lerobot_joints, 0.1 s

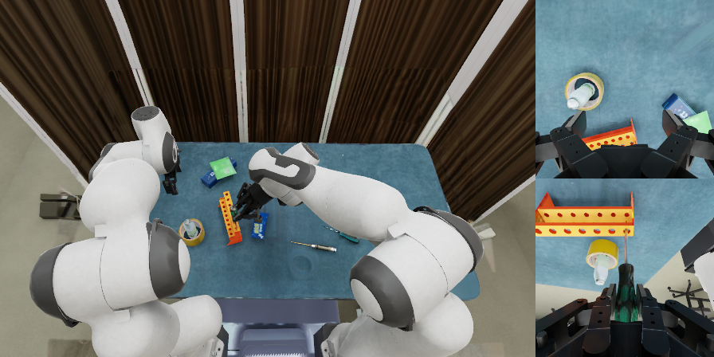R joints 44 -2 -13 -138 60 129 16, 369 118 222, -22 66 -72, -95 -31 1, 23. L joints 21 -7 -11 -135 -2 128 -126, 479 335 232, 0 0 -100, 100 5 0, 85. Camera -91 20 1133, 55 0 -84, 1 -100 1
{"right_j1.pos": 43.7, "right_j2.pos": -1.7, "right_j3.pos": -12.6, "right_j4.pos": -137.6, "right_j5.pos": 59.5, "right_j6.pos": 128.9, "right_j7.pos": 16.4, "right_grip.pos": 27, "left_j1.pos": 21.4, "left_j2.pos": -6.8, "left_j3.pos": -11.3, "left_j4.pos": -134.7, "left_j5.pos": -1.8, "left_j6.pos": 128.0, "left_j7.pos": -126.5, "left_grip.pos": 100}

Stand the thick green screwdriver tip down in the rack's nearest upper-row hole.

{"right_j1.pos": 43.9, "right_j2.pos": -0.6, "right_j3.pos": -12.5, "right_j4.pos": -137.5, "right_j5.pos": 60.5, "right_j6.pos": 129.3, "right_j7.pos": 15.3, "right_grip.pos": 0, "left_j1.pos": 21.4, "left_j2.pos": -6.8, "left_j3.pos": -11.3, "left_j4.pos": -134.7, "left_j5.pos": -1.8, "left_j6.pos": 128.0, "left_j7.pos": -126.5, "left_grip.pos": 100}
